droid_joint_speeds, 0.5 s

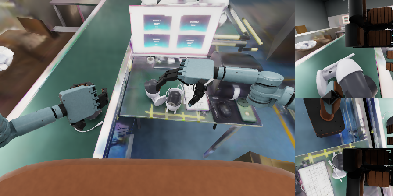R joints 161 -57 0 82 -6 22 -102, 417 -119 261, -16 0 -99, -67 -74 11, 121, tips -78 -50 122, -114 -186 107, -89 -198 103, -14 -81 60, 5 -91 52. L joints -164 -44 -140 -134 -138 -56 141, 408 277 225, 55 70 -46, 80 -60 4, 118, tips -78 57 118, -106 189 104, -81 201 101, -12 82 60, 8 91 51. Torso joints 108. Base. Camera 62 3 692, 62 2 -79, 1 -100 -1

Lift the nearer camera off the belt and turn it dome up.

[0.00, 0.00, 0.00, 0.00, 0.00, 0.00, 0.00, 0.15, 0.000, 0.000, 0.000, 0.000, 0.000, 0.000, 0.000, 0.000, 0.000, 0.000, 0.000, 0.000, 0.000, 0.000, 0.000, 0.05, 0.01, 0.01, 0.02, 0.03, -0.01, 0.01, 0.19, 0.000, 0.000, 0.000, 0.000, 0.000, 0.000, 0.000, 0.000, 0.000, 0.000, 0.000, 0.000, 0.000, 0.000, 0.000, 0.000, 0.000, 0.000, 0.000]
